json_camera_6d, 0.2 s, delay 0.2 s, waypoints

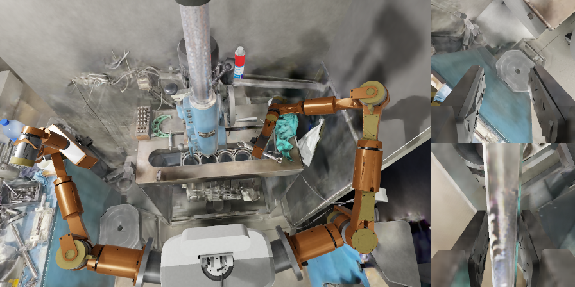R 216 36 1167, -1 50 87, 47 -76 45, 14. L -469 39 882, -2 24 97, 77 63 -14, 23. Camera 1084, -1 -49 -87
{"right": {"position": [0.216, 0.036, 1.167], "rotation": [-0.884, -0.410, 0.225, 0.467, -0.764, 0.445], "gripper": 0.014}, "left": {"position": [-0.469, 0.039, 0.882], "rotation": [0.642, -0.740, 0.199, 0.766, 0.627, -0.141], "gripper": 0.023}}

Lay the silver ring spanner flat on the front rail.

{"right": {"position": [0.216, 0.084, 1.151], "rotation": [-0.999, -0.017, 0.028, 0.028, -0.865, 0.502], "gripper": 0.000}, "left": {"position": [-0.469, 0.040, 0.881], "rotation": [0.637, -0.744, 0.202, 0.770, 0.622, -0.139], "gripper": 0.023}}
